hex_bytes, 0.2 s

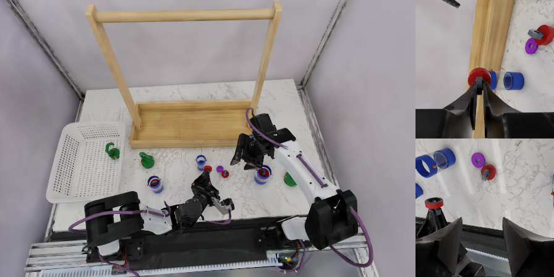R 107 819 365, -37 90 24, 90 41 -16, 53. L -13 850 333, 52 15 84, 15 95 -26, 7. Camera 965, -1 87 50, 100 1 0

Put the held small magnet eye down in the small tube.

8367F18357F37839076448CA8458A47BE946A72FFF
